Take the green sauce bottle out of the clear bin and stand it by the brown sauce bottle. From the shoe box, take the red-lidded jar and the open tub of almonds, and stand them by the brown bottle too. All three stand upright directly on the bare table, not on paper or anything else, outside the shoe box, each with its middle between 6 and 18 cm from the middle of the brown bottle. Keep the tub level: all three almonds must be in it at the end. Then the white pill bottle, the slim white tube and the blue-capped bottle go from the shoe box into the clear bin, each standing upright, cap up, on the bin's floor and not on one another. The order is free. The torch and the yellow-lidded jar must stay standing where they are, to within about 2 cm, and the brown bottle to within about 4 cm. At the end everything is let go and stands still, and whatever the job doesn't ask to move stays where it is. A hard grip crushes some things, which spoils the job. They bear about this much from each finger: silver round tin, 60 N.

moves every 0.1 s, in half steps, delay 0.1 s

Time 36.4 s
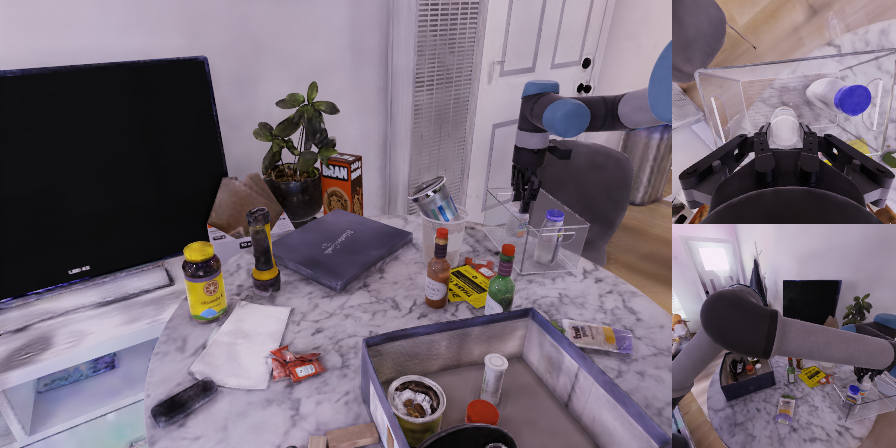C527 R616622504500600500498500400044

R500518498
R500512498
R500512498500500500518
R500508498500500500518
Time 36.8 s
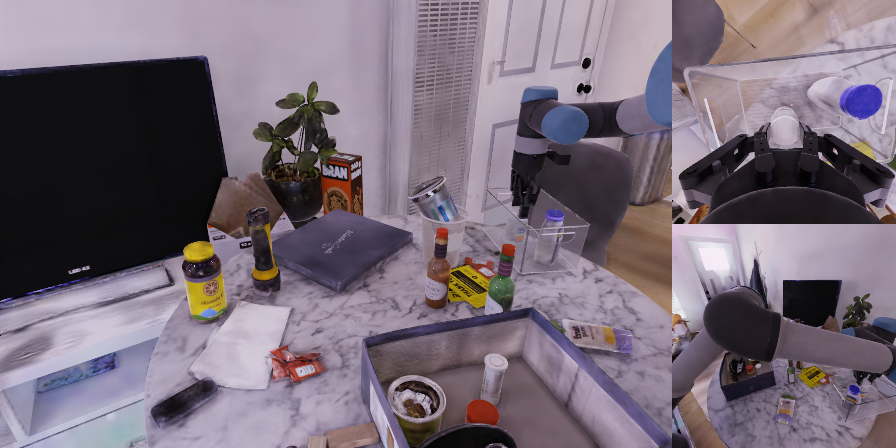C527 R616625504500600500498500400044

R500504498500500500518
R500502498500500500513
hold
hold
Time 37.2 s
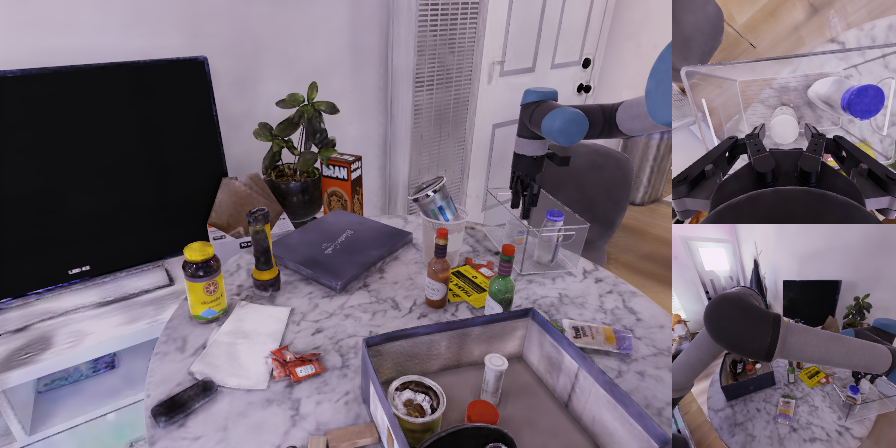C527 R616625504500600500498500400062

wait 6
R500452500
R500406500
R492374487500494500467
R485374476502488500467
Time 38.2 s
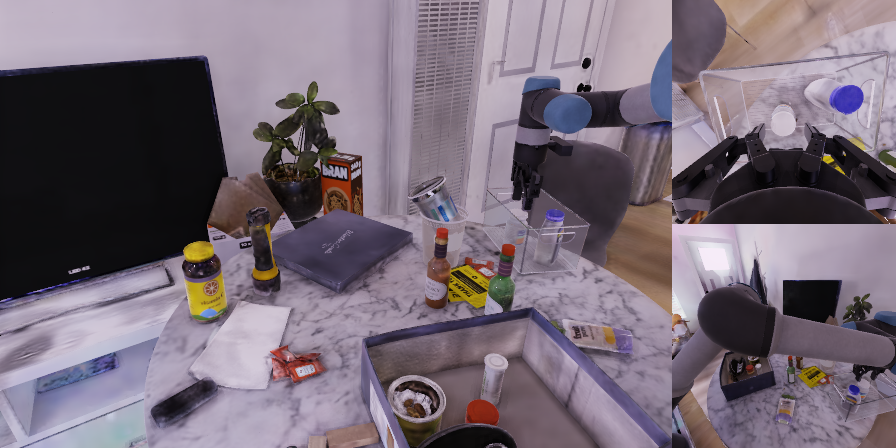C527 R616616503500600499498499400061

R468390447504476500468
R454406429504468500482
R444418412504462500500
R444418412504462500500
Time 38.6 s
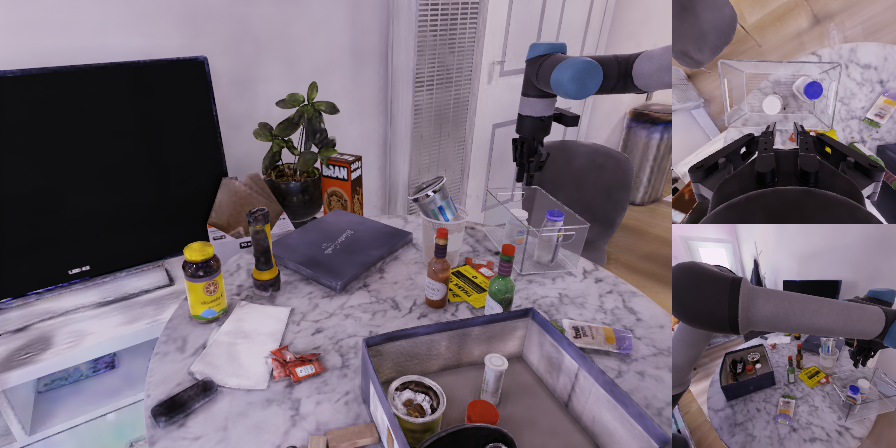C527 R610598493500600501513501401028

R443420408504462502500
R444422410502462502500
R463448442502476502500
R483474476502488500500
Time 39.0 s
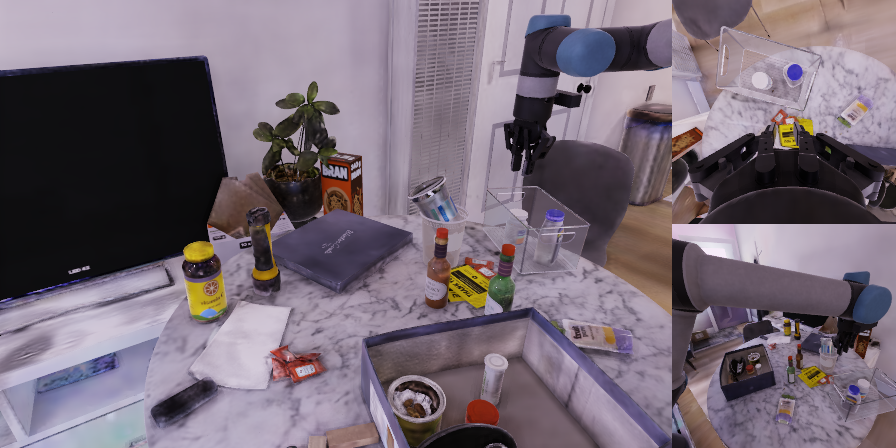C527 R600584476499600502537502407028

R496494498
R498494498
R498496498
R498494498
